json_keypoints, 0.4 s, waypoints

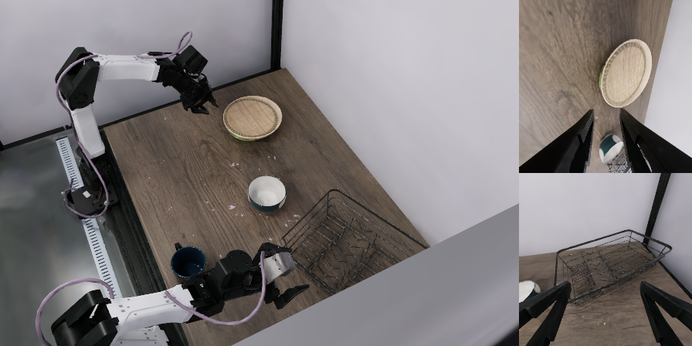R 345 -301 196, 96 -5 -28, -8 -99 -10, 88. L 403 339 131, 52 -8 -85, 84 -12 52, 33. Camera 38 -725 1232, 28 55 -79, 89 -45 0
{"right": {"points": [229.4, -294.4, 229.5, 349.1, -247.0, 201.6, 340.0, -354.5, 190.7]}, "left": {"points": [341.3, 349.0, 233.4, 425.9, 336.3, 145.2, 381.0, 342.6, 117.2]}}

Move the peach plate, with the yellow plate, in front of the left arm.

{"left": {"points": [374.7, 345.6, 147.5, 459.2, 333.0, 59.3, 415.3, 339.0, 31.8]}}
